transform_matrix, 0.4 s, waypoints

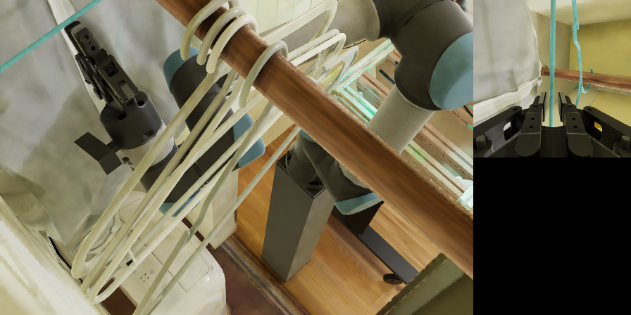R 426 -130 828, 0 -54 84, -2 84 54, 17. Camera 581 334 1379, -31 -33 -89, -74 67 0
matrix: 1.000 -0.018 0.003 0.426 0.017 0.840 -0.543 -0.130 0.008 0.543 0.840 0.828; gripper: 0.017

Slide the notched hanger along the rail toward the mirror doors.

matrix: 0.997 -0.064 0.030 0.453 0.070 0.843 -0.534 -0.005 0.009 0.535 0.845 0.819
